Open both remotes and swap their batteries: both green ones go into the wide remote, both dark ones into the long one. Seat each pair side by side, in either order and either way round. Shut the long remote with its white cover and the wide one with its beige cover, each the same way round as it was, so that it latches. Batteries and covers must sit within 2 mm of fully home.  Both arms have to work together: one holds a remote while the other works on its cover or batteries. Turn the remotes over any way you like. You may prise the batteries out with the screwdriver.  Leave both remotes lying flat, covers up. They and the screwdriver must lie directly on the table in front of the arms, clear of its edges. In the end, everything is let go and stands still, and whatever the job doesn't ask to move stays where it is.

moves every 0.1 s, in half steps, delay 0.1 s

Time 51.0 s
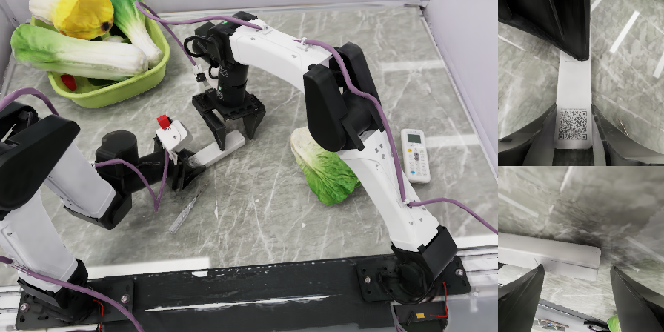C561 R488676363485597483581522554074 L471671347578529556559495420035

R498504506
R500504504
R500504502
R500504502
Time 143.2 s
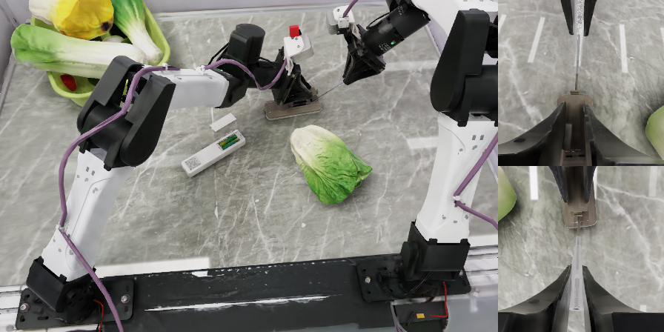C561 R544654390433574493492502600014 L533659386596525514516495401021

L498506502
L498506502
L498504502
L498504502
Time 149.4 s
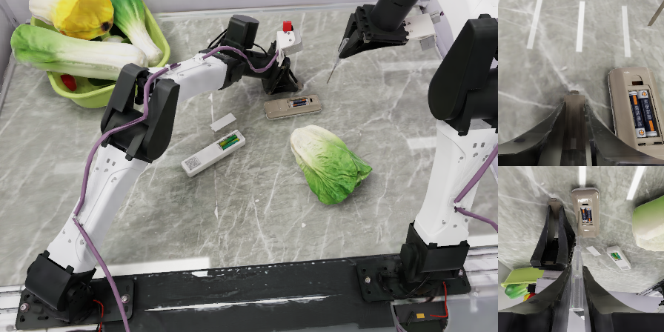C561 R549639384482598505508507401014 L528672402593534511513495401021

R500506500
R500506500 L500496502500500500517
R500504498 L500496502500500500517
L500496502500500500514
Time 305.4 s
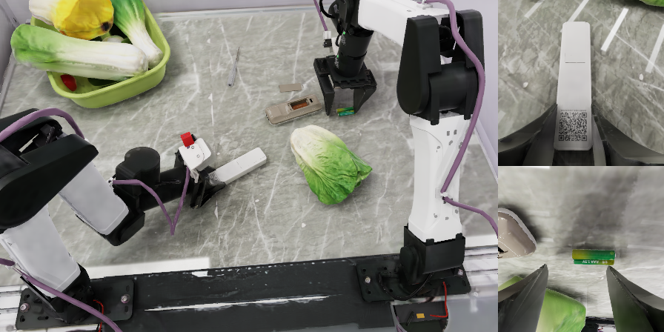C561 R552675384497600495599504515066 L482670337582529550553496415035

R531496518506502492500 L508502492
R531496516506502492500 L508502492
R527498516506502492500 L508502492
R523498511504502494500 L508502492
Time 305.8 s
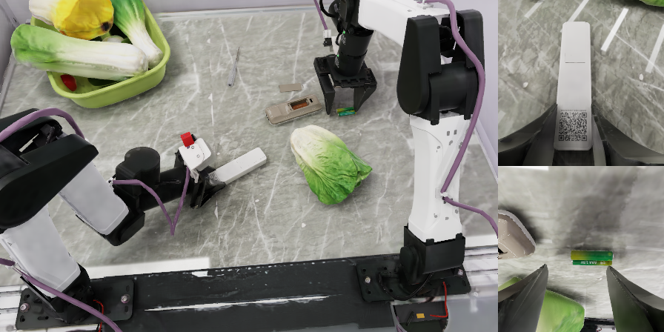C561 R553675385498600496599503515066 L482670337582529550553496415035

R518498509504502496500 L508502492
R510498505 L508502492
L508502492
R496498500 L508502492
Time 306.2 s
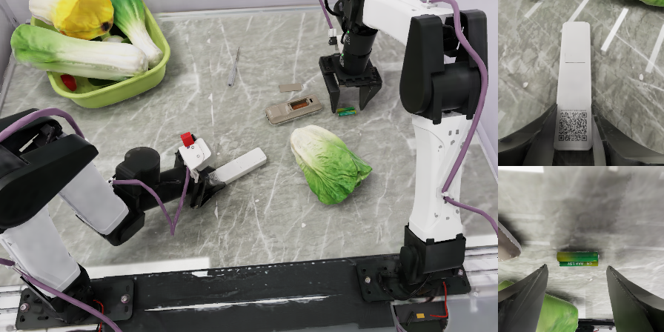C561 R556675386500600497599500514066 L482670337582529550553496415035

R496498498 L508502492
R496498498 L508502492
R498496496 L508502492
R498498496 L508502492
R498498496 L508502492
R498498496 L508502492
R498498496 L508502492
R498498498 L508502492
R498498498 L506502492
L508502492
L508502492
L508502492
L508502492
L508502492500506500540
L508502492500506500540
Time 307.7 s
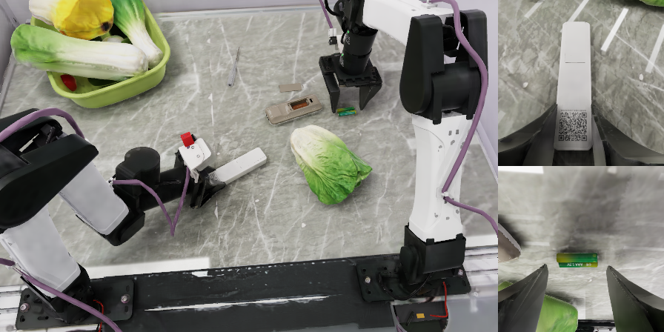C561 R556675386500600498599500515066 L482671337582530550553496415037

L508498494500504498540
L502494506504500498509
L500494508504498498505
L499494510
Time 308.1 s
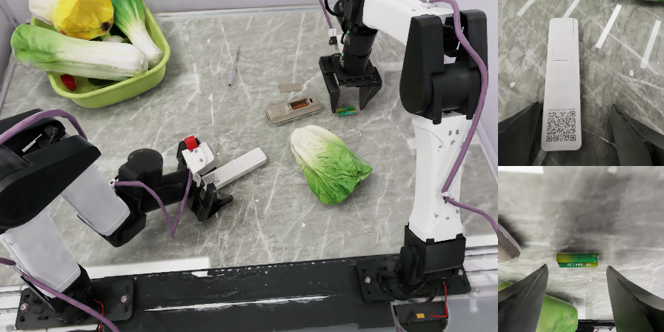C561 R556675386500600497599500515066 L483671335583531546550495413079

L500494508
L499494510
L499466510506498492500
L499438510511496485500
L499414510513496479500
L501388512520498473500
L509366525528498468500
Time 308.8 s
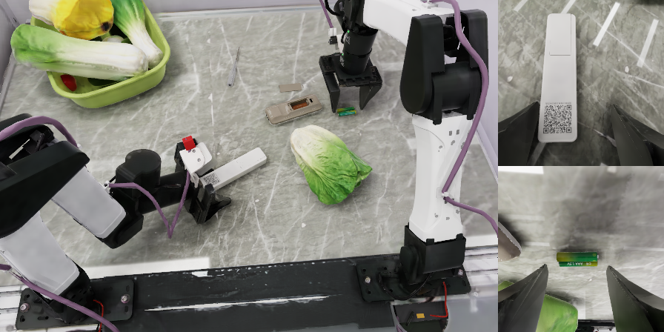C561 R556675386500600498599500515066 L482670333583532545550492414079

L514356533532498464500
L529382554530502470500
L544406577525504475500
L553420591523506479500
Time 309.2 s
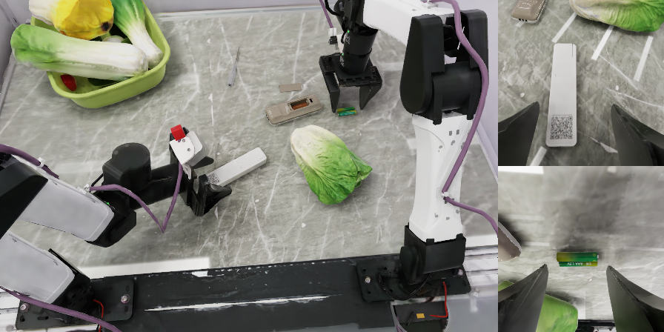C561 R556675386500600498599500515066 L484660335585523547550490414079

L559424599525508481500
L557426597525510481500
L559428599525510481500
L560428602525510483500
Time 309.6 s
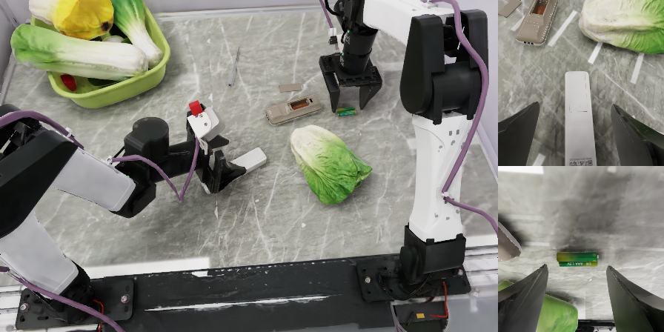C561 R556675386500600498599500515066 L492659348588522543546488412079

L560430602525510483500
L559428599525510483500
L556430601525510485500
L554432601525510485500
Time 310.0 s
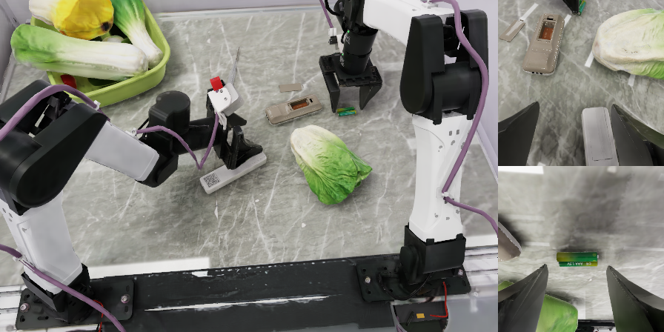C561 R556675386500600498599500515066 L500659358589521540542488410079

L552432601525510485500
R500502500 L552436601525510485500
R500506500498500498500 L552438601525510487500
R500508500 L543438589525508487500
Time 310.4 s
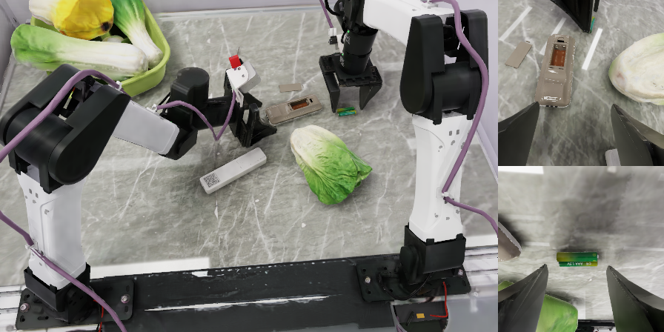C561 R556675386500600498599500515066 L510659372592520535538486408079

R500510500 L528452566525506487500
R500516502496500500500 L512466545527504487500
R500516502 L504480532527502487500
R500514500 L502482532529502488500
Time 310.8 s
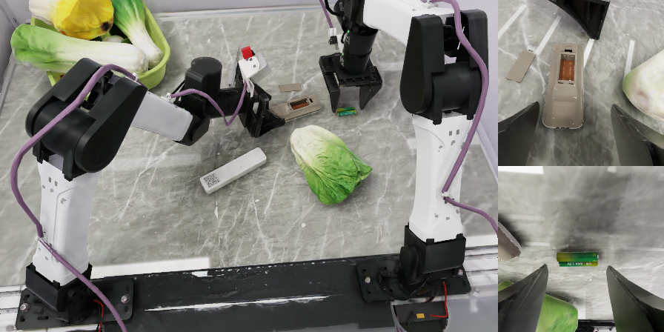C561 R556675386500600498599500515066 L513663376592522532536484408079

R500514502496500500494 L504468536531502492500
R500514502496500500494 L506458538532502496500
R500514502 L506450540532502500500
R500514502 L506458538528502502500
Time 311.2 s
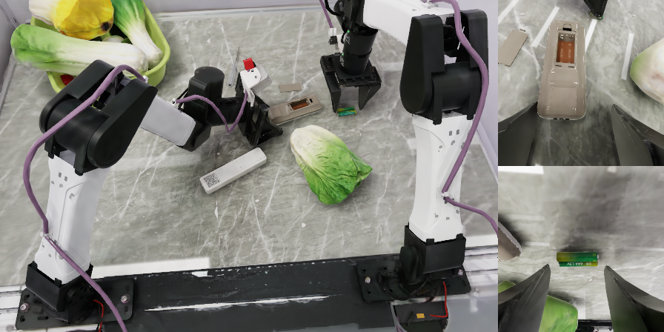C561 R556675386500600498599500515061 L513670375592525531536484408079

R500514502 L506464536524500503500
R500514502 L504462534522500501500
R500512502 L504468532520498501500
R500506500 L504474530518498503500
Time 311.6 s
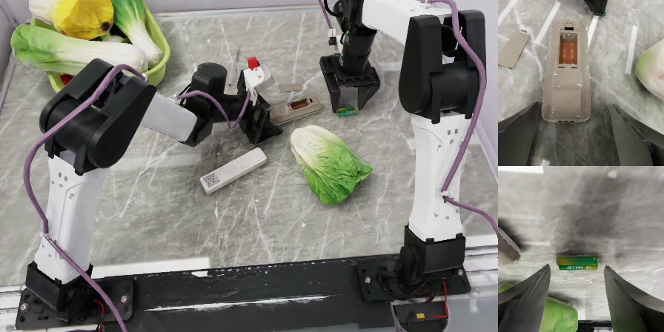C561 R556677387500600497599500515060 L513671377591528530534487407079

L502478528516498505500
L503484526514498507500
L503484524514498505500
L503484522514496501500
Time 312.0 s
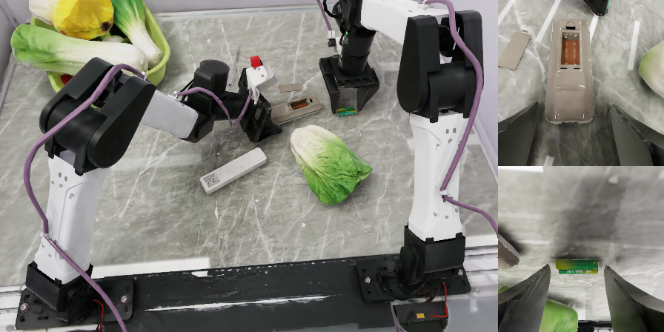C561 R556677387500600496599500515060 L513671377591531529534489407079

L501482522512496499500
L501482522512496499500
L499482522512496499500
L501482520512496499500
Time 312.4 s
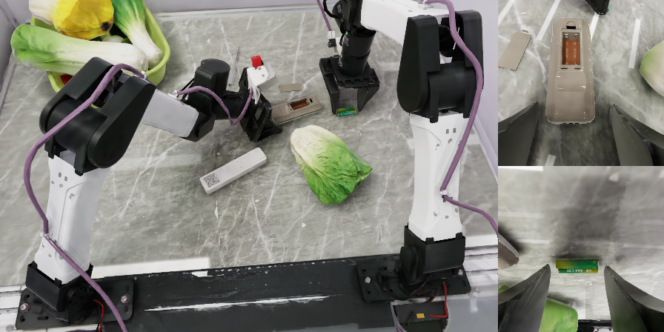C561 R556677387500600496599500515060 L513671378590531529534490406079

L501482520512496499500
L503482518510496499500
L503482514508498496500
L505482510508500496500
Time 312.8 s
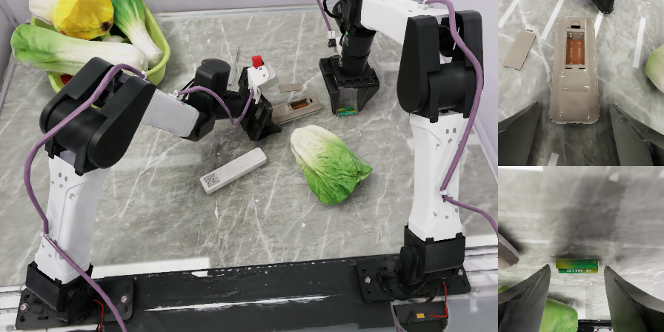C561 R556677387500600496599500515060 L513671379589532532536492407079

L506482508508502494500
L506482506506502494500
L506482506506502494500
L506482504506502494500
L506482504506502496500
L504484504504502496500
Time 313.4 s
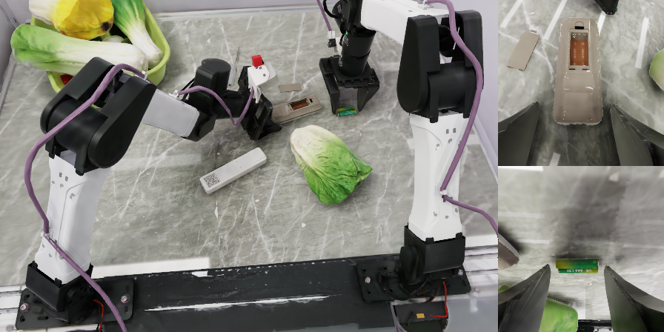C561 R556677387500600496599500515060 L513671379589532533536493407079

L504486502
L502488502
L502492500
L500494498
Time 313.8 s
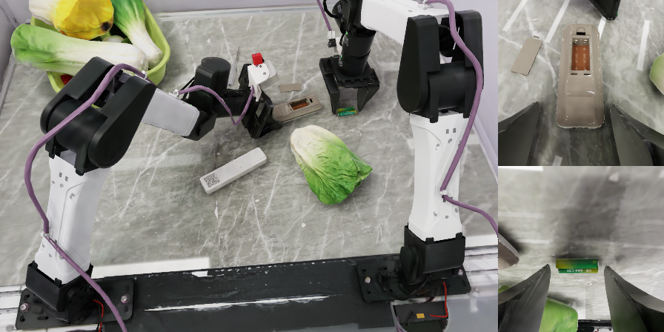C561 R556677387500600496599500515060 L513670380589530533536494407079

L500496498
L500496500
hold
hold
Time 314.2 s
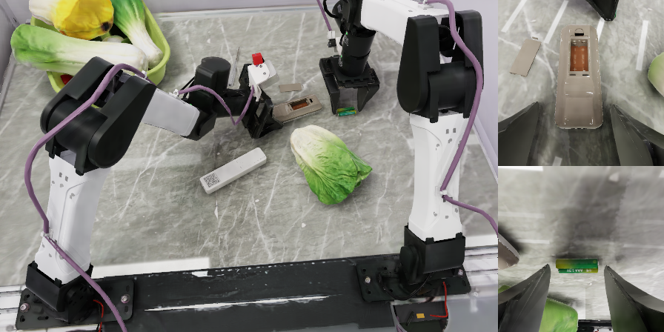C561 R556677387500600496599500515060 L514669380590530532535494407079

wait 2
R500502498 L500500498502496498500
R500504496 L500504494504494498500
R500504496 L500504494504494498500
R500504496 L498510492
R502504496 L497514490
R502504496 L497516490496496502500
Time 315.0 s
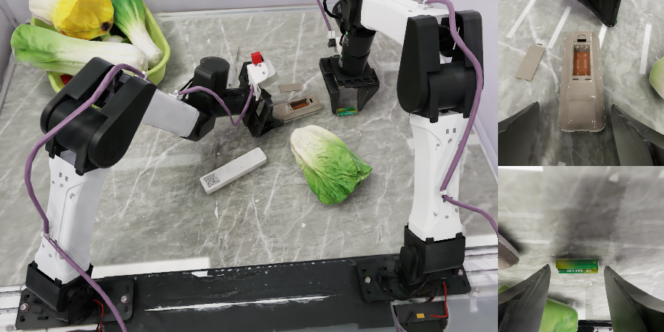C561 R556677387500600496599500515060 L514668381590527534536497407079

R502504496 L497516488496496504500
R500502494 L497516490496496504500
R500500496500500500476 L498510494496498502460
R500496498500500500476 L502502496498498500460
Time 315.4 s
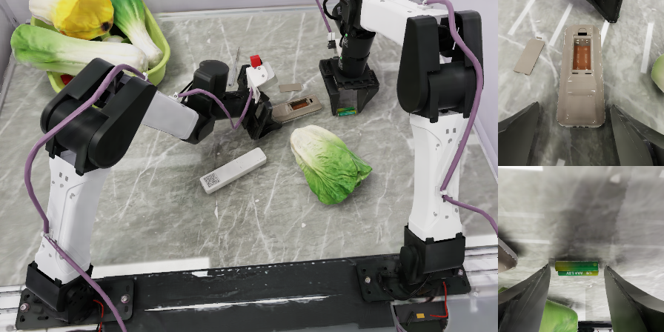C561 R556678386500600496599500515057 L513670380589529535538496407074

R500494502500500500482 L502500498498500500465
R500494502500500500493 L500500500500500500486
R500494502500500500493 L500498500500500500486
R500496502500500500493 L500498500500500500486
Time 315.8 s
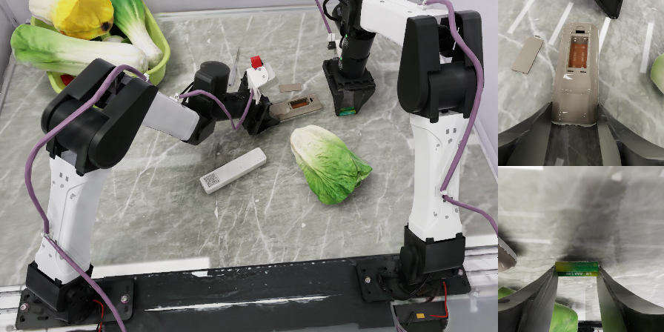C561 R556678386500600495599500515043 L513670380589529535538496408049

R500472502506500500490 L500500500
R498450502510500501490 L500502500
R498430502516500503504
R500420498518500503500
R500428494516500503500
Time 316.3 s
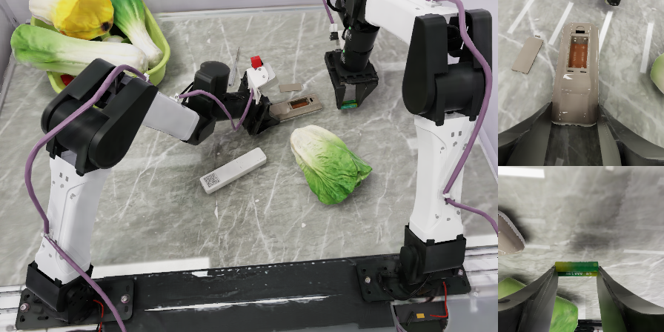C561 R556668388499600504599501515043 L513670380589529535538496408049

R499440490512500501500
R468472490502494500500
R440496495494488498500
R426510498490484497500
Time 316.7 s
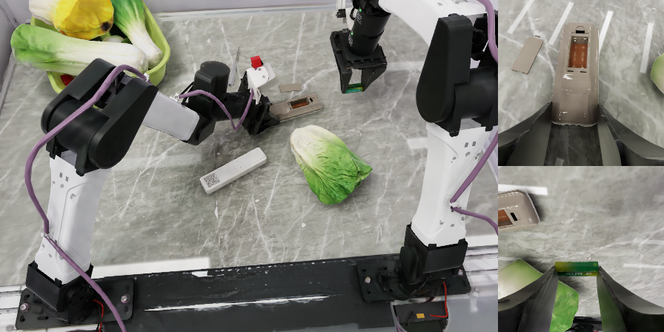C561 R555658388498599511599501515043 L513670380589529535538496408049

R409516507490482497500
R411532507486484497500
R422540504484486495500
R424546502482486495500
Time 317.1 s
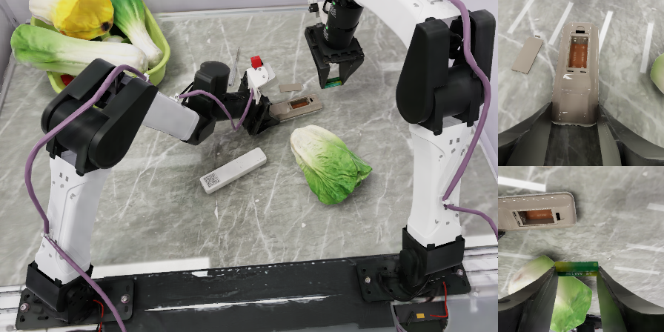C561 R541656390496599511597501526043 L513670380589529535538496408049

R430544498482488495500
R436544498484490495500
R460542494484494493500
R477552489484496493490
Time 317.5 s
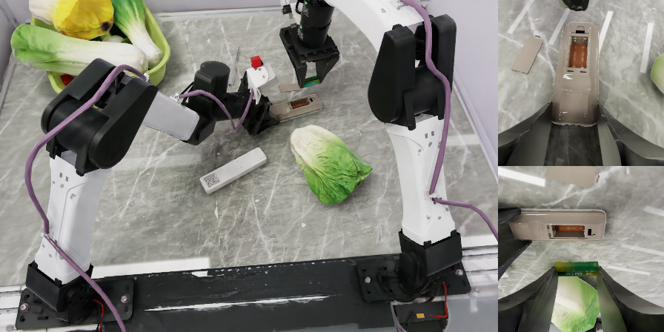C561 R530657392496600509594501533043 L513670380589529535538496408049

R489558487484500493490
R492562492484500493504
R490566491484500493500
R490562491486500493500
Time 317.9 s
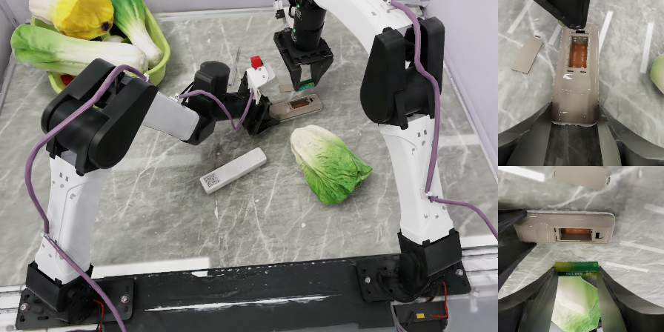C561 R528660391497600506594501534043 L513670380589529535538496408049

R490556493488500493500
R490552495490500495490
R492550496490500495490
R494554498488500495504
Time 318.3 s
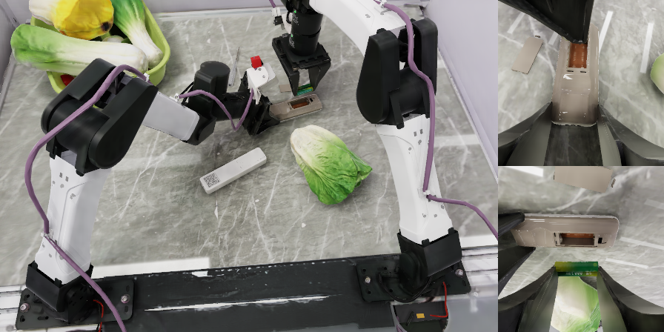C561 R528663390498600503594501534043 L513670380589529535538496408049

R494558496488500493500
R494554498490500495500
R494546496490500495490
R494540498492500496504
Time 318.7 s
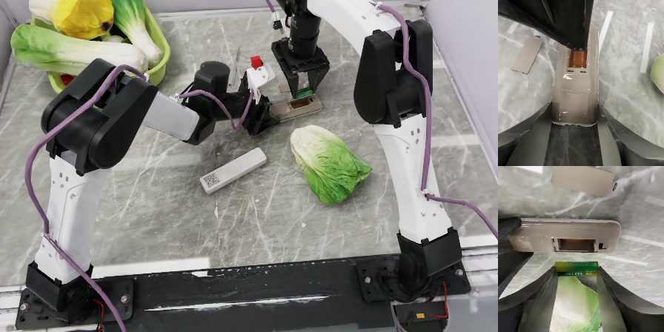C561 R528665390498600501594501534043 L513670380589529535538496408049

R494538498492500496500
R494538498492500496500
R494538496492500496490
R496536494492500496490
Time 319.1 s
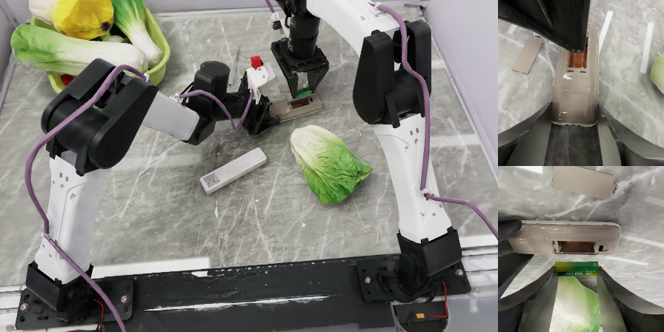C561 R528666391499600501594501534043 L513670380589529535538496408049

R496524494494500498504
R498508498
hold
R502496502502500500490
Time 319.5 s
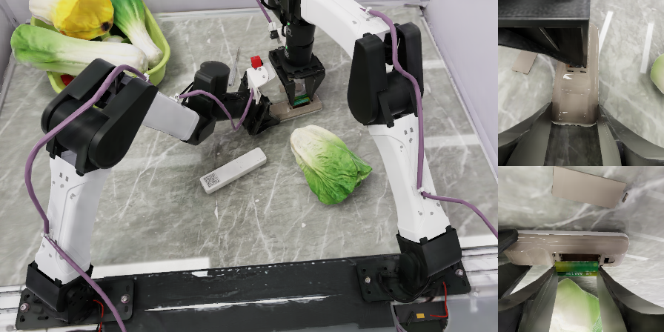C561 R527671389500600497594501534043 L513670380589529535538496408049

R502496502502500500504
R502496502
R502496502
R502496502502500500490
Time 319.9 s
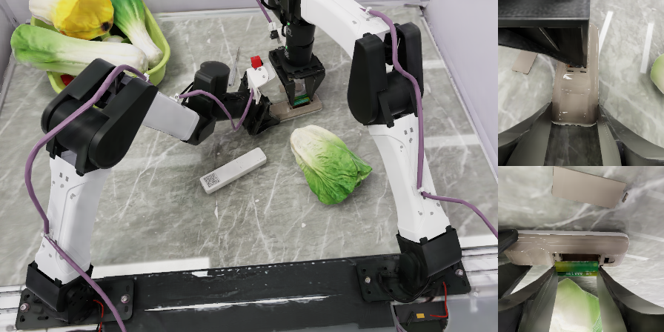C561 R527671389500600497594501534043 L513670380589529535538496408049

R502496502
R502496502502500500504
R502496502
R502496502
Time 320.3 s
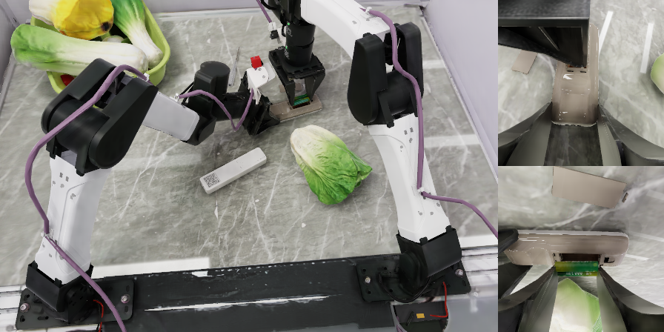C561 R527671389500600497594501534043 L513670380589529535538496408049

R502496500
R502496500500500500490
hold
R502496500500500500504
hold
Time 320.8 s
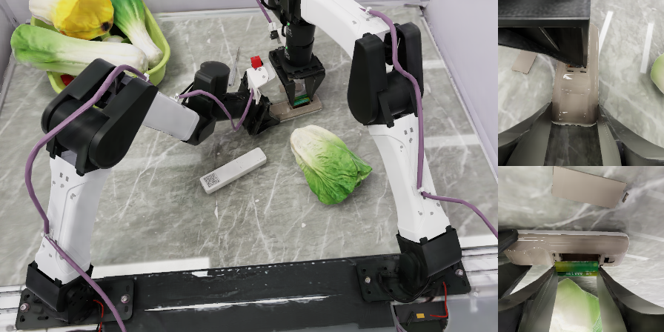C561 R527671389500600497594501534043 L513670380589529535538496408049

R500496502
R500496502
R502496502502500500490
R504498504
R504498506502502500504
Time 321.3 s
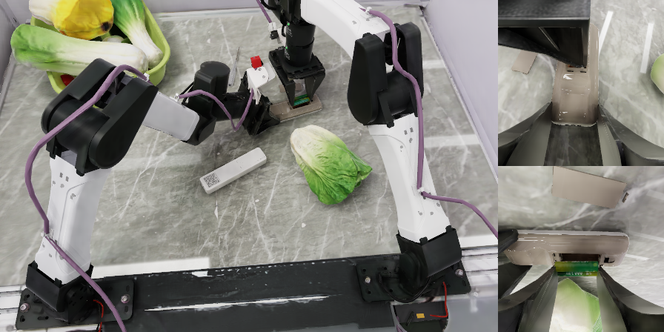C561 R527671389500600497594501534043 L513670380589529535538496408049

R506498506
R504502504
R502504504500500500490
R502508504
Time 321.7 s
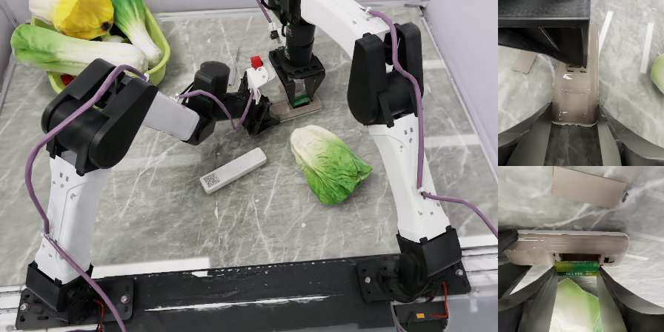C561 R527671389500600497594501534043 L513670380589529535538496408049

R504510502498500498504
R504510502
R504510502
R502510504498502498490
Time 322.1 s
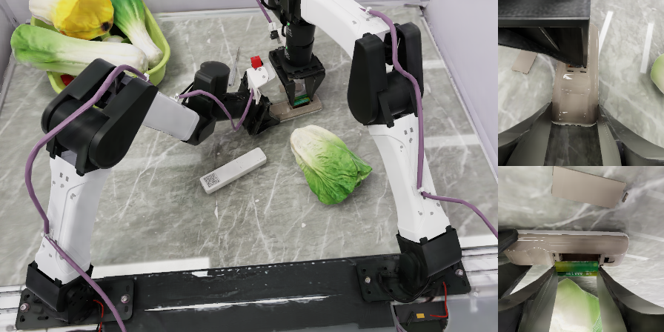C561 R527671389500600497594501534043 L513670380589529535538496408049

R502510504500502500504
R502510506
R502512504
R504510502498500498490
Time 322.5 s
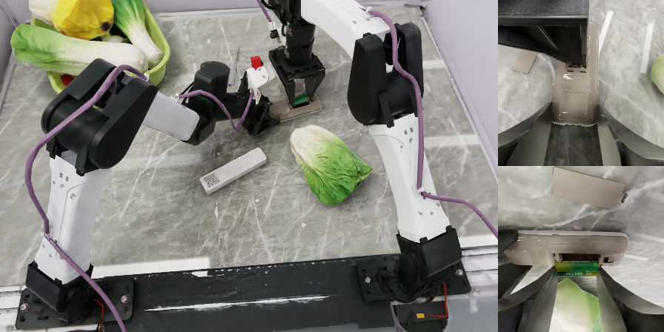C561 R527671390500600498594501534043 L513670380589529535538496408049

R502510500
R500510500498500498504
R500510500
R500508500
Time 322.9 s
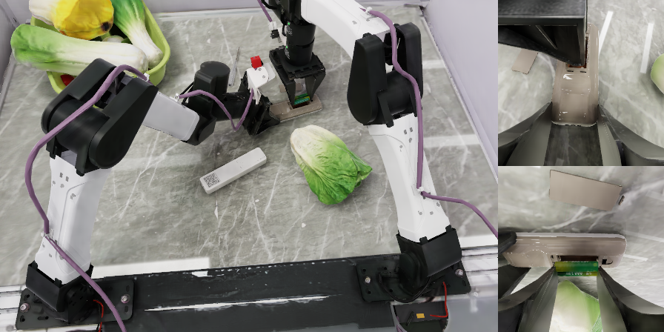C561 R527671390501600498594500534043 L513670380589529535538496408049

R498504500500500500490
R498500500500500500504
hold
hold
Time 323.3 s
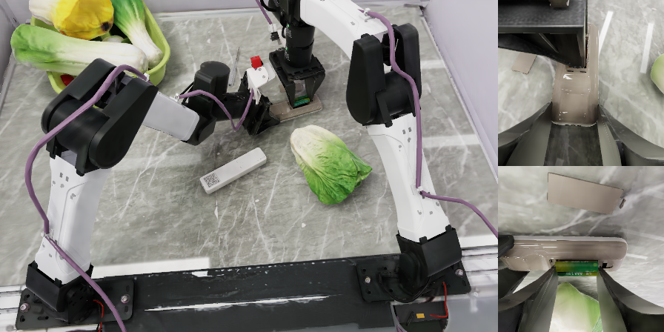C561 R528672390501600497594500534043 L513670380589529535538496408049

R500498500500500500490
hold
R500500498500500500504
R500502498
